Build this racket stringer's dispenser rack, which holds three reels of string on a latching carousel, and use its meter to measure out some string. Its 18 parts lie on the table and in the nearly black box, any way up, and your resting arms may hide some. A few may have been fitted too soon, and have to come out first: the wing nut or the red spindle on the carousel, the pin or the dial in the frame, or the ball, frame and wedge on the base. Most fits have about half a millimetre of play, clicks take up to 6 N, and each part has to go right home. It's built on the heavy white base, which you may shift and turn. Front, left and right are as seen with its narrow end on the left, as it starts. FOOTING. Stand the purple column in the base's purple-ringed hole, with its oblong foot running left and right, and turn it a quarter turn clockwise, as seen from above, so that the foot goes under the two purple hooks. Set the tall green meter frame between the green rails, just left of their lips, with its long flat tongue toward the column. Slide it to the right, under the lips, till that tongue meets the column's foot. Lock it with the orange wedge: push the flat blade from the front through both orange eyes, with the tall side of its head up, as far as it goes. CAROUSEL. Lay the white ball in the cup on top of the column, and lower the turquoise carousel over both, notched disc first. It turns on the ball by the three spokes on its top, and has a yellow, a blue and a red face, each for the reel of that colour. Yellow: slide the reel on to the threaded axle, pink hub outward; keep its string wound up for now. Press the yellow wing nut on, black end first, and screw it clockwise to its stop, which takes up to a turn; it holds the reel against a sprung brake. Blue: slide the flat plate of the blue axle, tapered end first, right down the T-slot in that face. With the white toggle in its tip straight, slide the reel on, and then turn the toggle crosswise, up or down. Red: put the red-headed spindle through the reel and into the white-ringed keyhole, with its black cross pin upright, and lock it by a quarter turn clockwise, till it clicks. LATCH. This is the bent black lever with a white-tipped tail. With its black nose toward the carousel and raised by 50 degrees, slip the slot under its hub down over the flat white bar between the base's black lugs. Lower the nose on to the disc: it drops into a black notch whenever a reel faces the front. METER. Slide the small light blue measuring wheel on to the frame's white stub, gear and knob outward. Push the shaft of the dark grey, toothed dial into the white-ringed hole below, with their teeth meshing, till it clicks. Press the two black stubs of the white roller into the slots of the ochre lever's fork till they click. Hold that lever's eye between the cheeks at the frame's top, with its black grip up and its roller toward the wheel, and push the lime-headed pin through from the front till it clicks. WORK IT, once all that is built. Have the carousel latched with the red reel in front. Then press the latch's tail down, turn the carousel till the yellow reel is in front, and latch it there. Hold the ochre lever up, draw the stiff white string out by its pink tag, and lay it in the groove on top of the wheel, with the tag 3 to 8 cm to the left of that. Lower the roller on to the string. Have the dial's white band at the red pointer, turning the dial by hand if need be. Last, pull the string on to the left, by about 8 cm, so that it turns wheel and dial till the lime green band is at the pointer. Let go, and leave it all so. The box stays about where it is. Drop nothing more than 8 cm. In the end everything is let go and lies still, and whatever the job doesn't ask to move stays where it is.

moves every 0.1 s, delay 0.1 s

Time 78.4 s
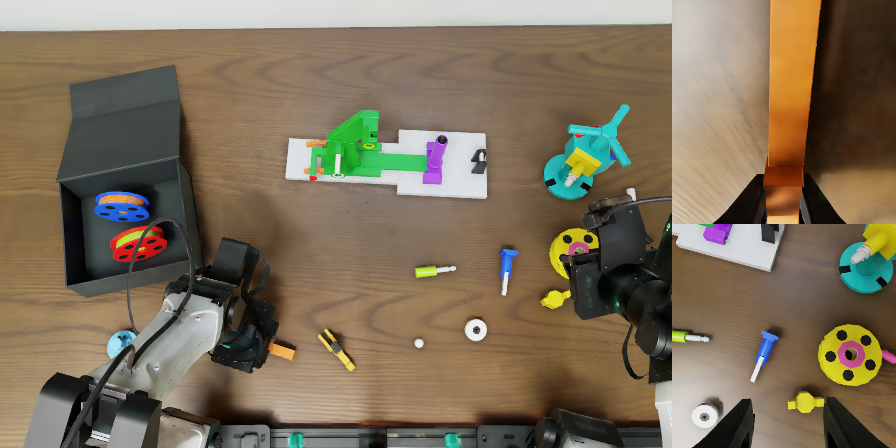C570 R575677303489582557597497524033 L470724279525596491531501595014

R481512499502499491500 L513454527511508501490
R483512499502500491500 L513457523510511502490
R481511499505501491500 L519459524509514503490
R478511499508501491500 L523462525508517504490
